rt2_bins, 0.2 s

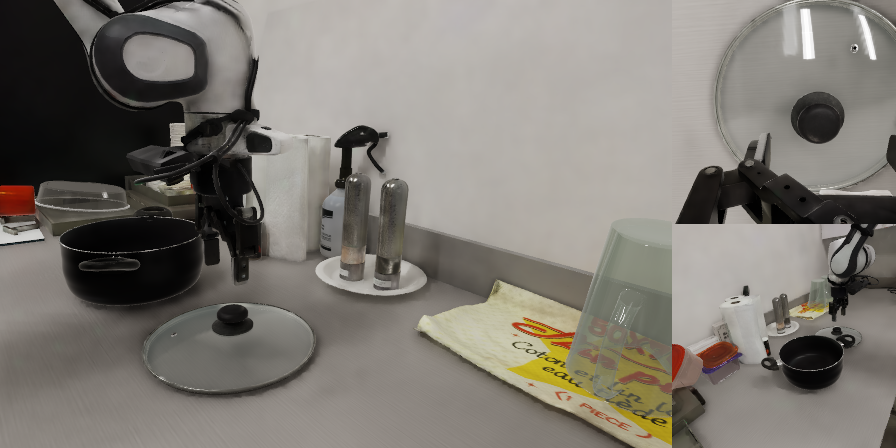R 542 -134 109, -1 -1 -100, 10 99 -2, 83. Camera 264 -620 329, 68 68 -25, 72 -70 5

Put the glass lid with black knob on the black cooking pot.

0 128 128 128 128 128 128 1
